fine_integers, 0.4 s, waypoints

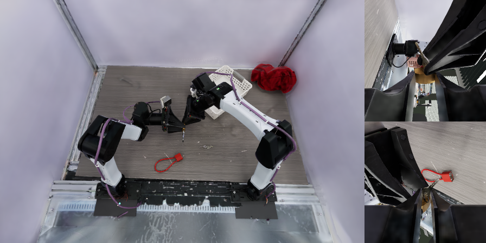R 271 9 181, 8 55 -83, 2 -83 -55, 14. L 247 20 174, 0 -100 -1, 2 0 100, 30. Camera -138 22 933, 48 0 -88, 1 -100 1
27102,870,18060,-25544,8,-1174,1440,24714,2043,17417,15757,200,-157,2954

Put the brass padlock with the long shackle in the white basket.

26704,665,17660,-24638,205,-736,0,24428,2047,17366,15783,230,-141,0
